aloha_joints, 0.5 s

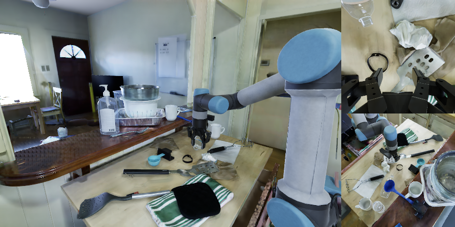R joints -203 -83 112 -118 -90 68, 506 -71 116, -1 0 -100, -100 1 1, 52. Camera 93 646 525, 62 -73 -28, -76 -65 2
[-3.545, -1.454, 1.948, -2.060, -1.574, 1.180, 0.61]

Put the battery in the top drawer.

[-3.223, -1.393, 1.879, -2.055, -1.567, 1.039, 0.64]
